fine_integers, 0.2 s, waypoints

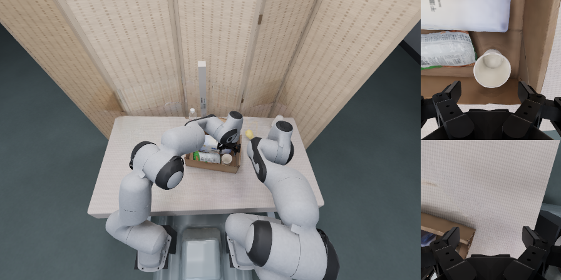R 351 -363 262, 0 0 -100, -98 -20 0, 85. L 463 -176 158, -12 5 -99, -16 -99 -3, 77. Camera -103 -47 1197, 54 -2 -84, -1 -100 1
35128,-36310,26198,24331,-19844,-47,8488,46320,-17583,15787,-30845,2418,1955,7698

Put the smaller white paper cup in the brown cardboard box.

35143,-36316,26192,24317,-19833,-33,8500,45753,-17577,20505,-31108,2552,2225,7715
